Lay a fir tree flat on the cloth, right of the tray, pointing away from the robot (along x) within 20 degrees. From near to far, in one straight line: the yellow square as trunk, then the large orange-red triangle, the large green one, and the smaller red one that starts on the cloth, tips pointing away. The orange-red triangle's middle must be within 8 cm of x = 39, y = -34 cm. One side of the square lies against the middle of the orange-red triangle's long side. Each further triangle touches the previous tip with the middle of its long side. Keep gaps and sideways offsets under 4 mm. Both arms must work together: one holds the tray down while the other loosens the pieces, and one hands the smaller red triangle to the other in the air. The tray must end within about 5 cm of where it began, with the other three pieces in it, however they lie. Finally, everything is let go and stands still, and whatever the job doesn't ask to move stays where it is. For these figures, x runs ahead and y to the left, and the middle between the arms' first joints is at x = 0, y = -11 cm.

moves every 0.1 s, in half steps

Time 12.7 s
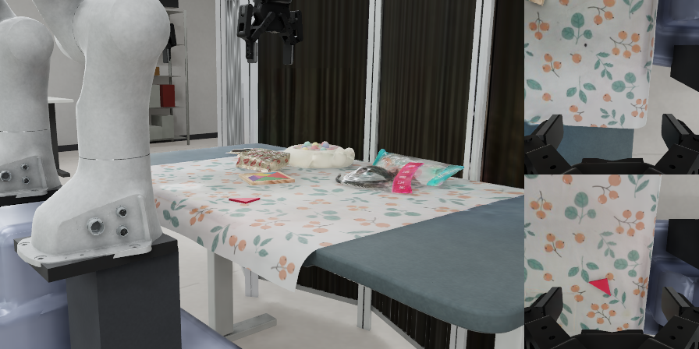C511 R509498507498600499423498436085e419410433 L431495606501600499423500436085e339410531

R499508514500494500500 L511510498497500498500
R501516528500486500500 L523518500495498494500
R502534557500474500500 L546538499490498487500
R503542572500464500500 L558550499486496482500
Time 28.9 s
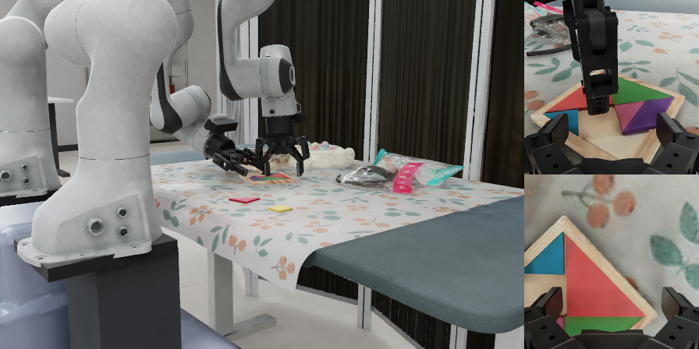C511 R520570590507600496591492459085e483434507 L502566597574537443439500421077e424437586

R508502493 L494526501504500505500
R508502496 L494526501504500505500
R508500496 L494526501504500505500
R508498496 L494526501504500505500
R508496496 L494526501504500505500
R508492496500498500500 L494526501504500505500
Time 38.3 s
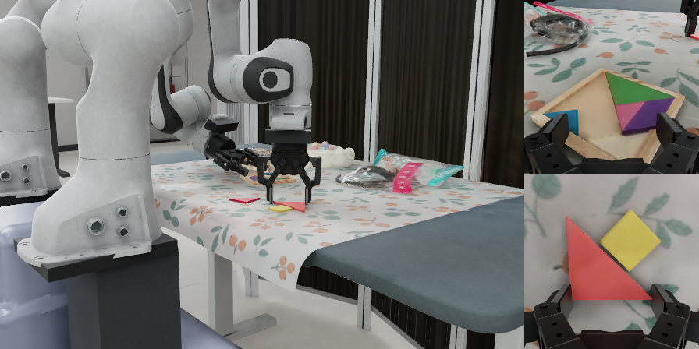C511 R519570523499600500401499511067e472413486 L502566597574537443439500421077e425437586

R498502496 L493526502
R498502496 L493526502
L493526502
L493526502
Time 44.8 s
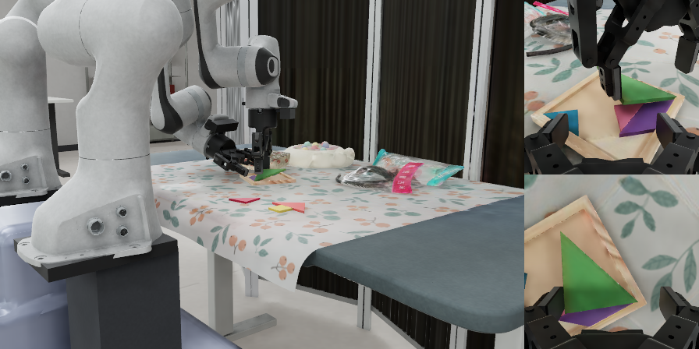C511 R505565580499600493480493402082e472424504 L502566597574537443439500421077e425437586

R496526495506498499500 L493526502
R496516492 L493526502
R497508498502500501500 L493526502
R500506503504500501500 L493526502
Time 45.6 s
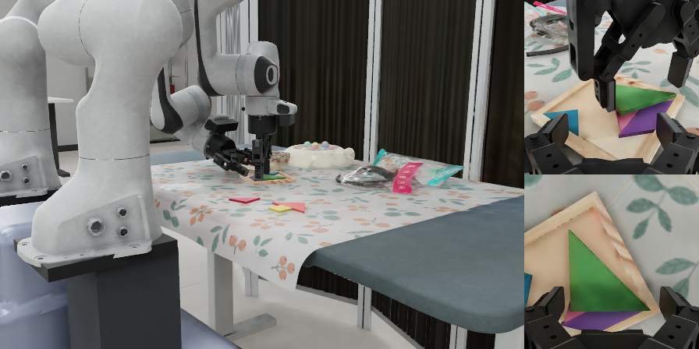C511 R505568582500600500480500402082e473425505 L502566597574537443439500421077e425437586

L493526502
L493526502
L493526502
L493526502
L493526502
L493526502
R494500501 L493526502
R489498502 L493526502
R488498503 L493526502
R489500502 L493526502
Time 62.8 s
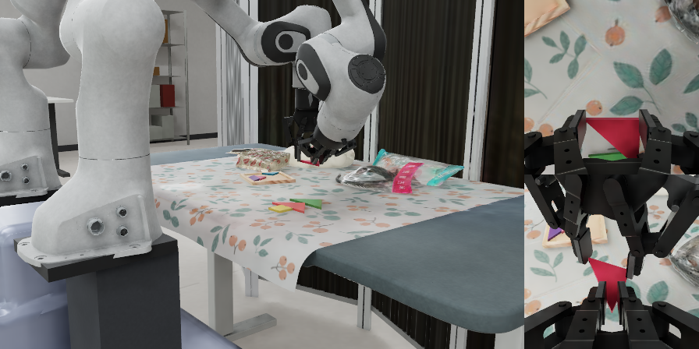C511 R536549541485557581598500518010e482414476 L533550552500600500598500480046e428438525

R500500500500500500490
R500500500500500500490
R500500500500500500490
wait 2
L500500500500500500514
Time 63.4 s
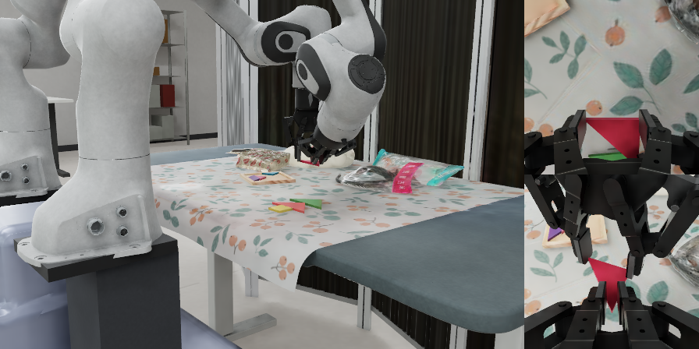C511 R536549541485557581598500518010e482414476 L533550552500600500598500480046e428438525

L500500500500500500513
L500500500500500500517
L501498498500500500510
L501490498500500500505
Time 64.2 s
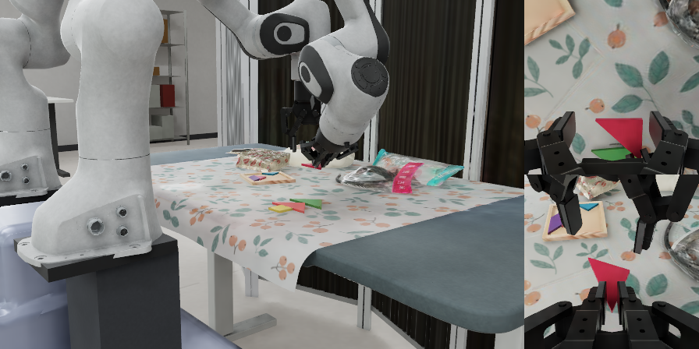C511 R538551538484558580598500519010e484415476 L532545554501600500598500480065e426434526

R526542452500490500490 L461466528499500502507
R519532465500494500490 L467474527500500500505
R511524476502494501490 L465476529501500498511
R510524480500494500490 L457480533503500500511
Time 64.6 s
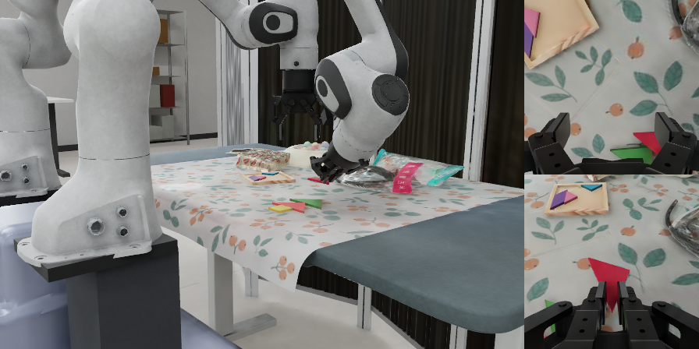C511 R541558531480558579597500524010e491420477 L525539560500600500598500480078e421428529

R516534472499494502490 L445474543502500501509
R511524478 L463478529
R503514492 L465482526
R503510500500498500490 L460486530
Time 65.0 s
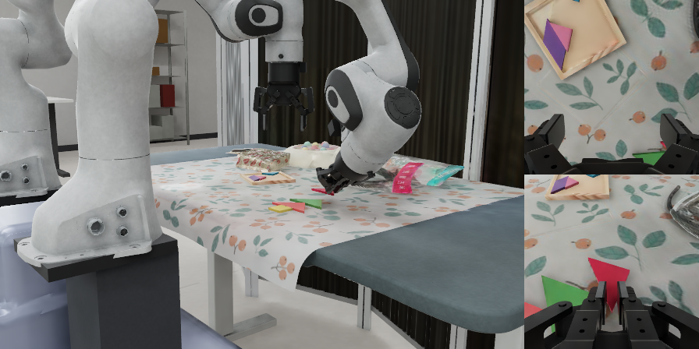C511 R543563527478558579596501526010e496424477 L516535567500600501598500480083e415421532

R502514497 L454482538
R502514497 L467482527
R501504498 L475490519
L479494514
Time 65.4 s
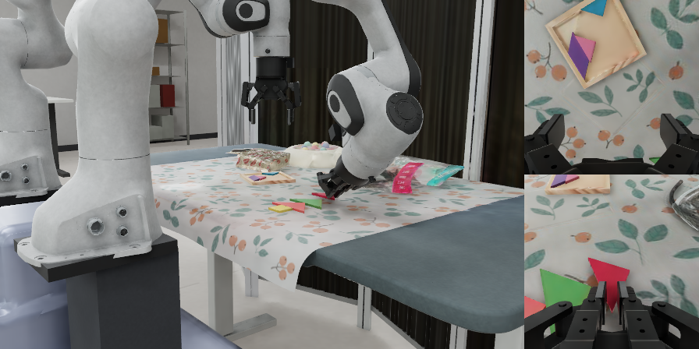C511 R543565527478558578596501527010e497425478 L510532572500600500598500480083e410417536

L479492517
L484490515
L487494510
Re499502512 L490496507
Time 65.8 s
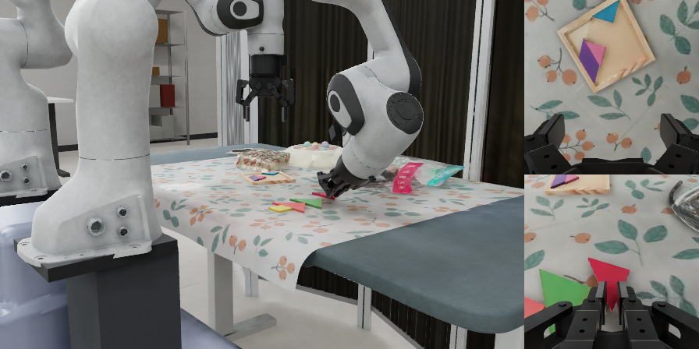C511 R543565527478558579596501527010e497425478 L507531575500600500598500480083e407415538

Re498502513 L488496509
L488494509
L487496510
L492496507
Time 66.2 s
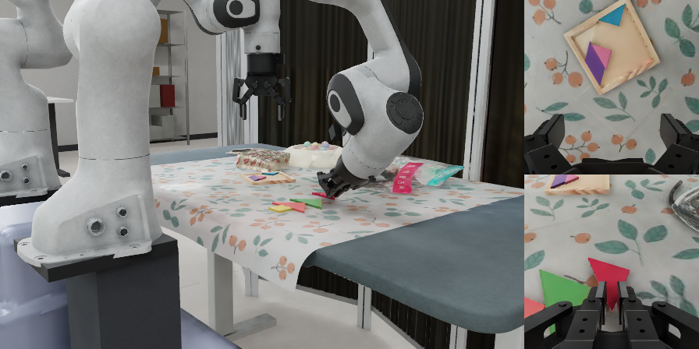C511 R543565527478558579596501527010e497425479 L505530577500600500598500480083e405413539

L496498505
hold
hold
hold
hold
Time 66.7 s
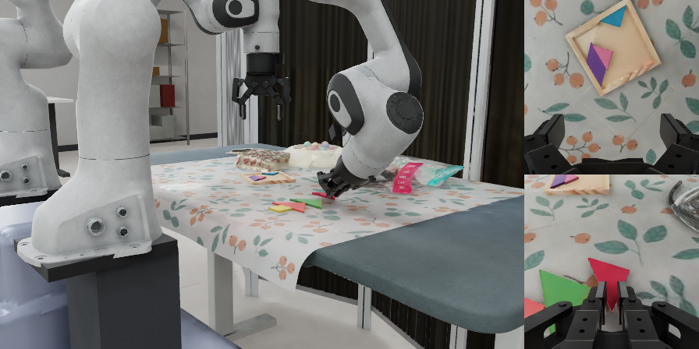C511 R543565527478558579596501527010e497425479 L504530577500600500598500480083e405413539

hold
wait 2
R500504497
R500506497
R500510497
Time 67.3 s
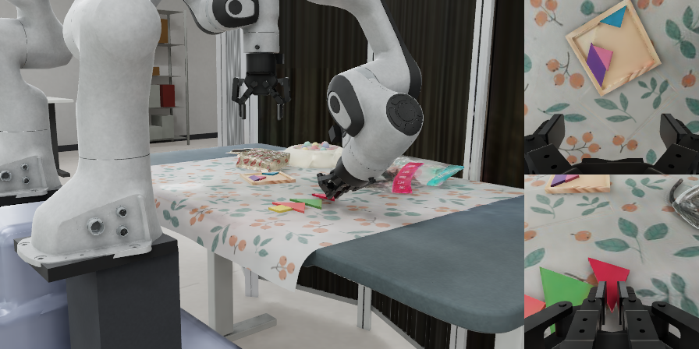C511 R543565526478558578596501527010e497426480 L504530577500600500598500480083e405413539

R500508500
R500506500
R498502499
R497500498
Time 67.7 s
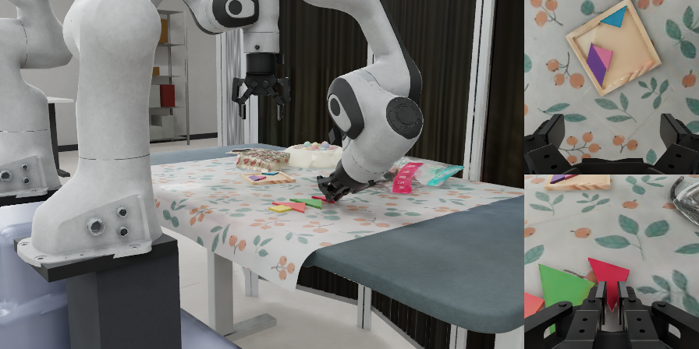C511 R543567526478558578596501527010e498427480 L504530577500600500598500480083e405413539

R497500498
R495500496
R497498498
R497498498
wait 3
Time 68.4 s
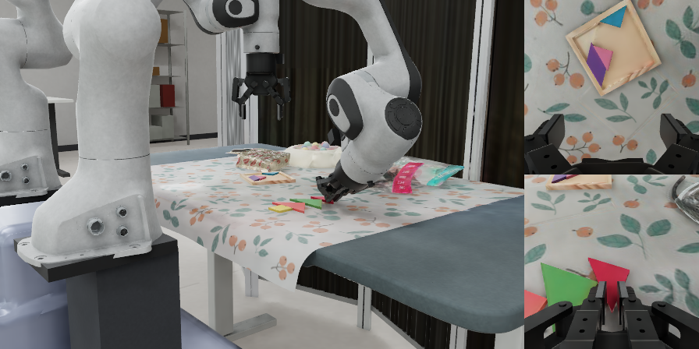C511 R542567526477558579596501527010e498427480 L504530577500600500598500480083e405413539

R498498499501500498514
R500498500501498498508
R500498500500500500510
hold
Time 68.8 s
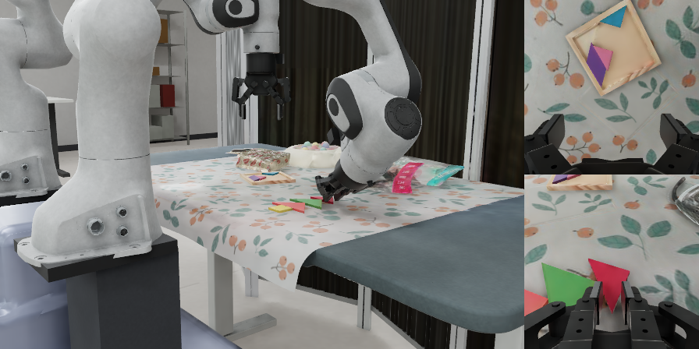C511 R542566526478557579596500527019e498426480 L504530577500600500598500480083e405413539

R500494500
R500488500
R502478497
R503472492
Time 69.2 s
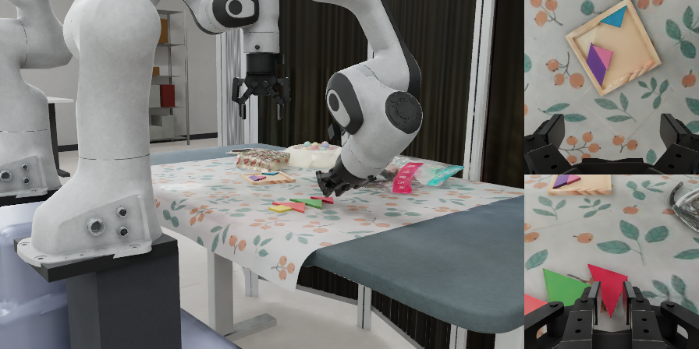C511 R543563526478558579596500527020e496424478 L504530577500600500598500480083e405413539

R512458481500500500526
R517446475502500501526
R523442470502498501540
R521450469499498502540
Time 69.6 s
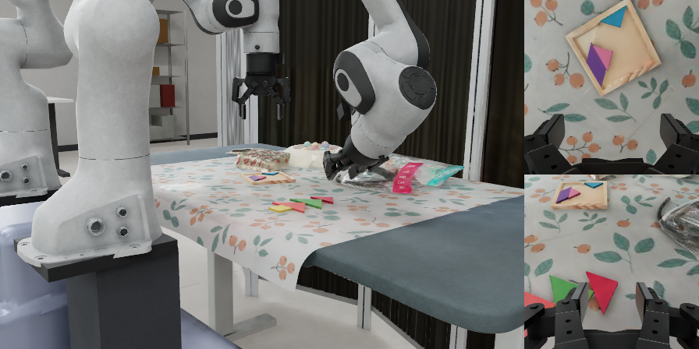C511 R547553520478557579596500527047e492419474 L504530577500600500598500480083e405413539

R514470478499500502540
R510480487500500500534
R502494494500498500525
R500498497500498500515
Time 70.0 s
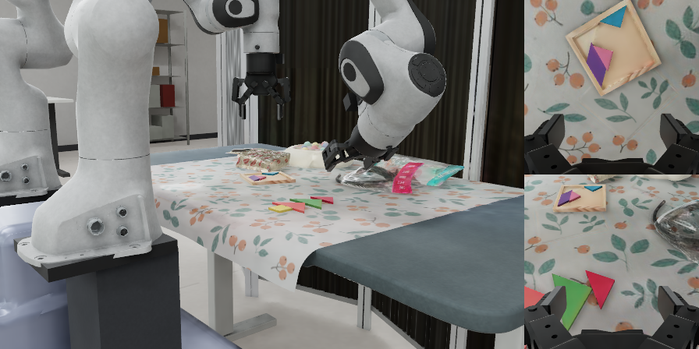C511 R549549518477557579596500528082e490418472 L504530577500600500598500480083e405413539

R500498500500500500506
hold
Re499502512
Re499502512
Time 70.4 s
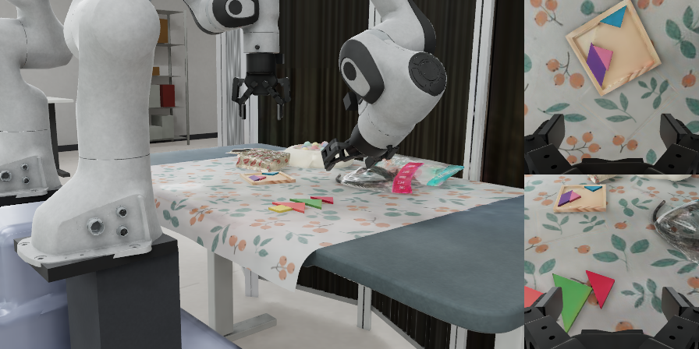C511 R549549518477557579596500528085e490418472 L504530577500600500598500480083e405413539

hold
hold
hold
hold
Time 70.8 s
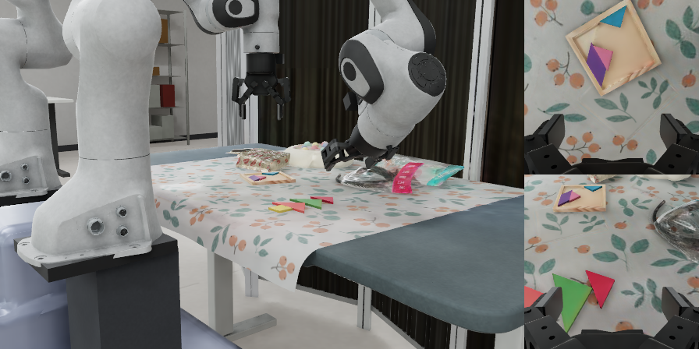C511 R549549518478557579596500527085e490418473 L504530577500600500598500480083e405413539

hold
hold
hold
hold
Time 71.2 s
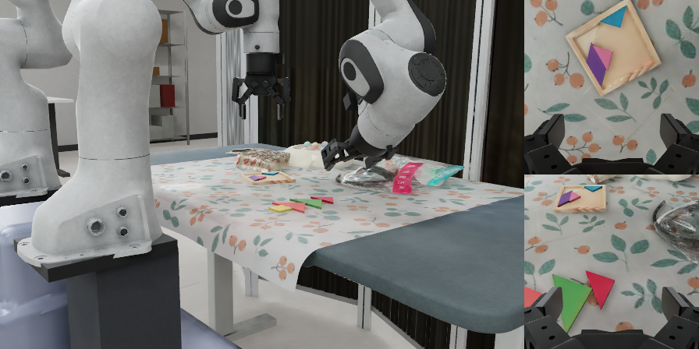C511 R549549518478557579596500527085e490418473 L504530577500600500598500480083e405413539

hold
hold
hold
hold
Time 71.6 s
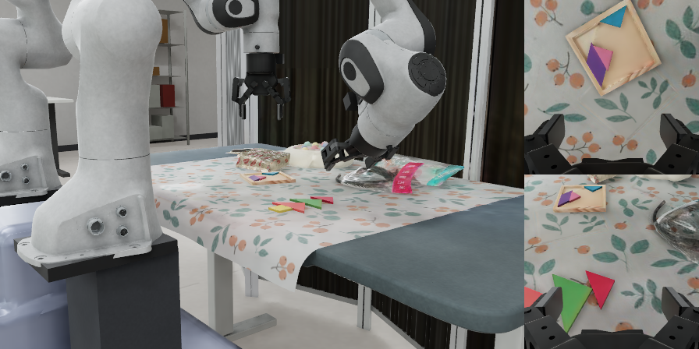C511 R549549518478557579596500527085e490418473 L504530577500600500598500480083e405413539

hold
hold
hold
hold
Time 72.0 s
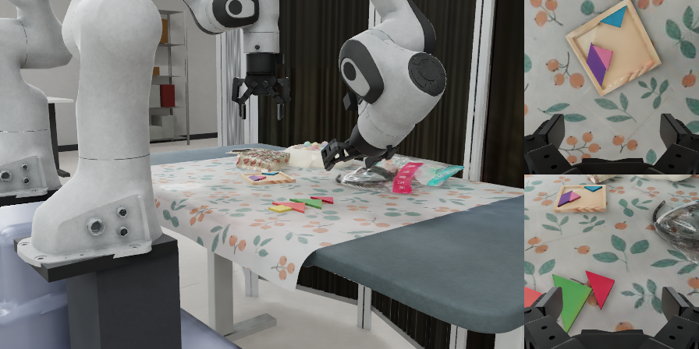C511 R549549518478557579596500527085e490418473 L504530577500600500598500480083e405413539

hold
hold
hold
hold
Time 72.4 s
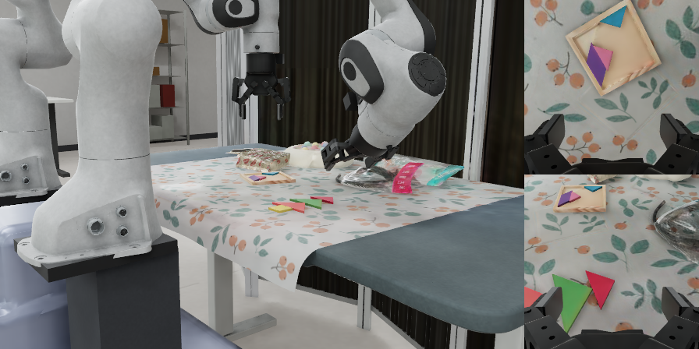C511 R549549518478557579596500527085e490418473 L504530577500600500598500480083e405413539

done
